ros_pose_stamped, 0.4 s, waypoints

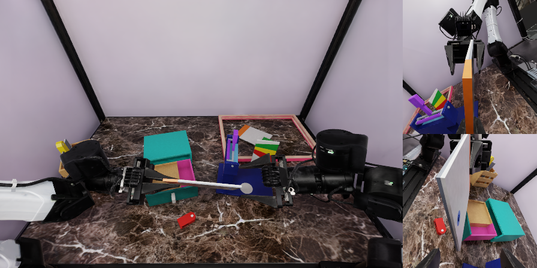R 147 -98 235, 18 94 -30, 87 -1 50, 60. L 141 66 239, -7 -100 0, -87 6 -50, 5. Camera -89 1 581, 76 1 -65, 0 -100 -1
right_pose: {position: {x: 0.1474, y: -0.0984, z: 0.2347}, orientation: {x: -0.460, y: -0.663, z: -0.541, w: 0.238}}
right_gripper: {position: 0.0598}
left_pose: {position: {x: 0.1407, y: 0.0662, z: 0.2390}, orientation: {x: 0.333, y: -0.622, z: 0.600, w: 0.377}}
left_gripper: {position: 0.0047}

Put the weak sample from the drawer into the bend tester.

right_pose: {position: {x: 0.1449, y: -0.0984, z: 0.2362}, orientation: {x: -0.457, y: -0.663, z: -0.541, w: 0.242}}
right_gripper: {position: 0.0597}
left_pose: {position: {x: 0.1435, y: 0.0665, z: 0.2382}, orientation: {x: 0.340, y: -0.617, z: 0.606, w: 0.369}}
left_gripper: {position: 0.0003}
